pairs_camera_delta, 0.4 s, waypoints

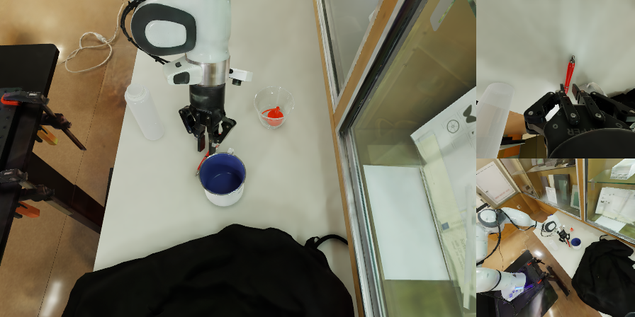R -74 -26 762, -7 81 58, 89 31 -34, 25. Camera 697, -1 -45 -89

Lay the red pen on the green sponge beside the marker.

position x=+6 y=+5 z=+8 rotation rx=+0.2 ry=+0.8 rz=+0.0 grip=+1
